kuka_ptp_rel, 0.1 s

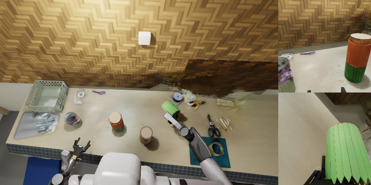R joints -7 69 -14 -112 29 28 12, 471 -292 138, 71 25 -65, 62 -67 41, 10. L joints 77 25 -29 -125 -35 -18 -20, 250 330 164, 92 -25 -29, -26 -97 0, 70. Camera 52 -47 1259, 48 0 -88, 3 -100 2

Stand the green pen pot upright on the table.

R: PTP_REL {A1 3.29, A2 -0.24, A3 -2.58, A4 0.89, A5 -3.87, A6 0.16, A7 2.92}
R: GRIP(0.0)
